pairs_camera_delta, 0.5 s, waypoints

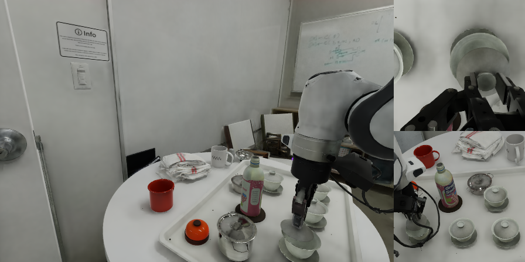R 249 214 466, -4 96 26, -64 18 -75, 25. Camera 435, 2 -97 -26

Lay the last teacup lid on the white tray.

position x=+10 y=-8 z=-6 rotation rx=-0.3 ry=+0.5 rz=-1.1 grip=-25
